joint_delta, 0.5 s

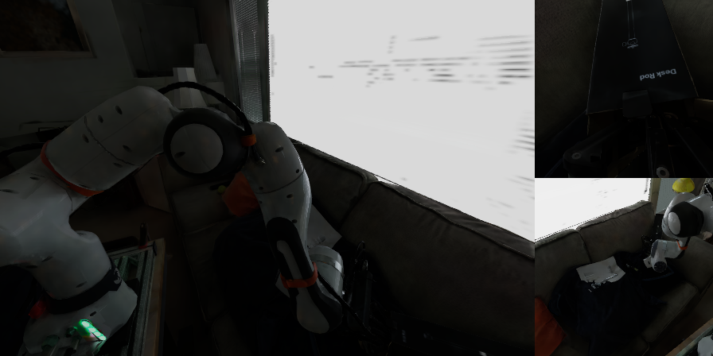R joints -8 60 -10 -99 -150 140 10, 680 -278 343, 71 -56 -43, -68 -69 -23, 0. Camera 282 -447 969, 29 84 -46, 94 -34 -2

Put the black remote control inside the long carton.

R507484494488491535484515
